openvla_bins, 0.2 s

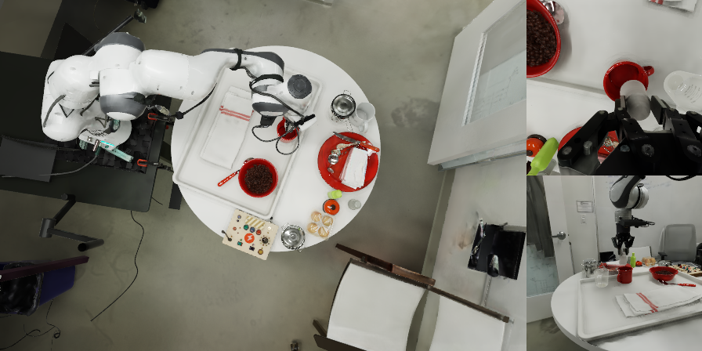R 102 -209 1206, 0 11 99, 16 -98 11, 36. Camera 1351, 0 -11 -99

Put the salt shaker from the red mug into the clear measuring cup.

135 106 132 128 128 131 0
